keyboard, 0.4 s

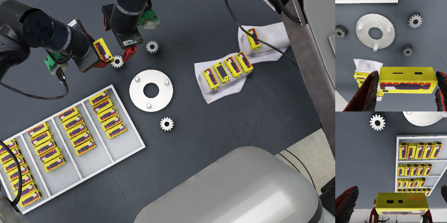R -129 674 287, -33 92 -20, 47 -2 -88, 85. L -164 673 265, 29 94 15, -49 1 87, 60. Camera 919, 0 98 18, 100 0 0

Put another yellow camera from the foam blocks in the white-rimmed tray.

R> z2 L> a9 f9 s8 e3 j1 x13
